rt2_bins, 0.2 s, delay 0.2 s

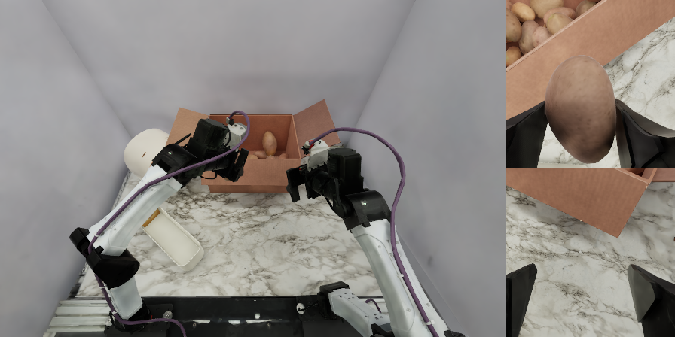R 308 -229 308, 78 32 -54, 38 -92 1, 92. L 374 -15 315, 61 -46 -64, -62 -79 -1, 62. Camera -59 -59 851, 62 -3 -78, -5 -100 0

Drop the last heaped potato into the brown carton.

0 128 128 128 128 129 128 1 131 129 127 128 128 130 198
